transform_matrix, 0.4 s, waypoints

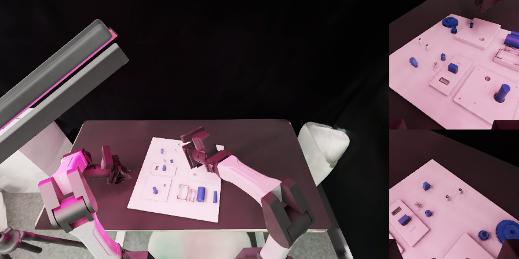R 386 1 124, 64 41 -65, 53 -85 -1, 37. L 347 286 76, 33 -82 -48, -93 -37 0, 28. Camera -89 2 882, 65 -1 -76, -3 -100 -1
right matrix: 0.555 0.525 0.645 0.386 0.331 -0.851 0.408 0.001 0.763 -0.013 -0.646 0.124; gripper: 0.037
left matrix: 0.182 -0.927 0.328 0.347 -0.441 -0.375 -0.816 0.286 0.879 0.004 -0.477 0.076; gripper: 0.028

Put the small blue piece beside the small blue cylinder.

right matrix: 0.583 0.413 0.700 0.415 0.265 -0.911 0.316 -0.050 0.768 0.002 -0.641 0.114
left matrix: 0.177 -0.927 0.331 0.347 -0.443 -0.376 -0.814 0.286 0.879 -0.003 -0.477 0.075
